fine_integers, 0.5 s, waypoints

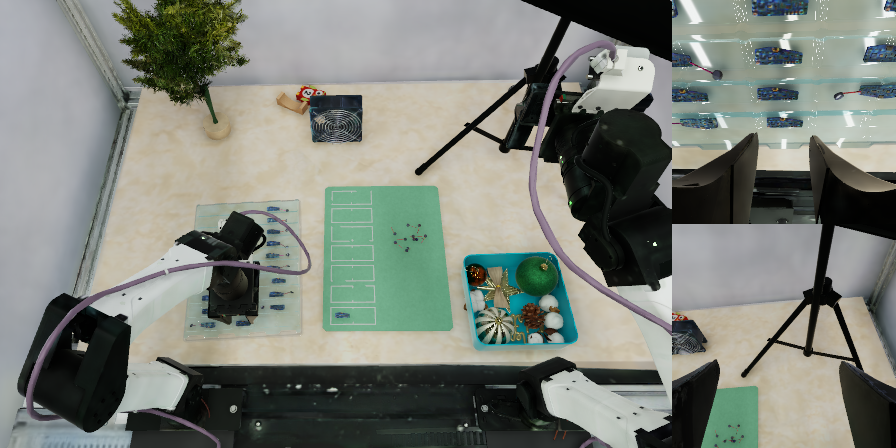R 315 -265 424, 99 -7 -11, -8 -100 -4, 86. L 165 220 34, 13 1 -99, 3 -100 0, 40. Camera -155 16 959, 49 2 -87, 0 -100 -2
31461,-26518,42420,23256,-1335,20813,8620,16543,22038,3447,-31304,-515,-2004,3962

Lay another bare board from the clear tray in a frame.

31460,-26528,42422,23244,-1364,20826,8620,16475,22059,1624,-31334,-525,-1975,3912
